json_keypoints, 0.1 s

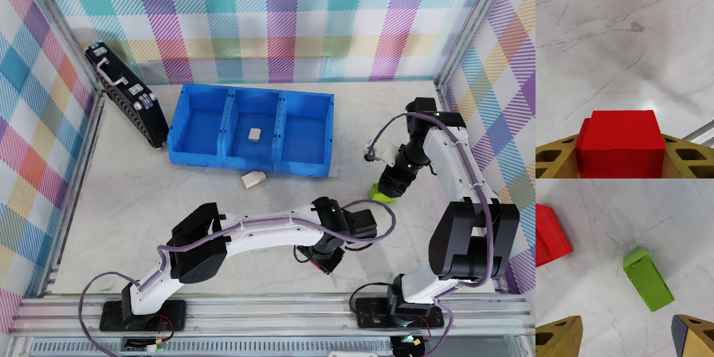R 289 -299 142, 9 15 -99, 87 -50 0, 59. L 122 -116 61, 7 0 -100, -67 -74 -4, 42. Camera -165 -12 950, 50 1 -87, -1 -100 -2
{"right": {"points": [277.9, -317.1, 260.2, 254.4, -279.8, 141.9, 322.8, -319.0, 142.1]}, "left": {"points": [113.9, -116.0, 180.7, 101.0, -139.2, 59.6, 142.8, -92.9, 62.3]}}

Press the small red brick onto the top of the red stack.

{"right": {"points": [277.9, -317.3, 260.2, 254.5, -279.8, 141.9, 322.6, -318.9, 142.1]}, "left": {"points": [108.1, -95.5, 203.4, 129.1, -115.2, 86.5, 144.9, -103.1, 89.0]}}
